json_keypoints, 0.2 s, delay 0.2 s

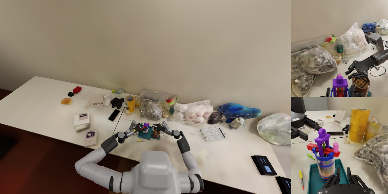R 508 -37 149, 47 84 -26, 87 -49 0, 16. L 468 79 221, 59 -73 -35, -78 -63 -1, 54. Camera -42 72 1269, 65 -1 -76, 0 -100 2
{"right": {"points": [451.1, -138.3, 180.5, 492.1, -28.4, 149.3, 523.4, -46.0, 149.3]}, "left": {"points": [397.1, 165.7, 263.4, 439.4, 55.3, 221.2, 496.6, 101.7, 221.7]}}

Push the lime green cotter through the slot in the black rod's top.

{"right": {"points": [451.1, -138.3, 180.5, 492.4, -28.7, 149.3, 523.1, -45.9, 149.2]}, "left": {"points": [390.4, 174.3, 267.4, 433.0, 64.1, 225.2, 489.9, 110.3, 225.6]}}
